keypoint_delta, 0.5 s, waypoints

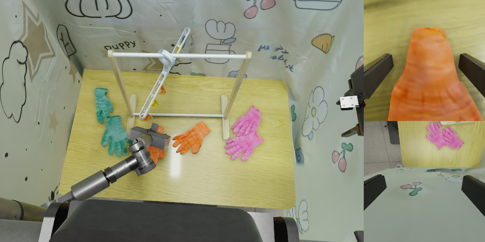R 404 619 245, -5 100 -2, 8 2 100, 80. L -112 1131 372, 14 89 44, 96 0 -29, 71. Camera 1148, 0 93 36, 100 0 0

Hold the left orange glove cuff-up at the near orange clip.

R500500500499500500500500500 L503499502462498515542499491
